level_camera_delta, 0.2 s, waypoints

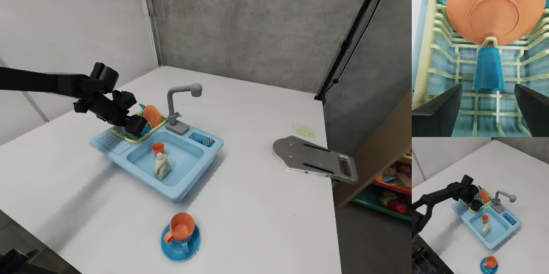R -256 381 487, 26 86 44, 86 0 -51, 53. Camera 485, 1 66 76, 100 -1 0

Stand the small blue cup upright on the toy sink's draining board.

R504518506501499499501
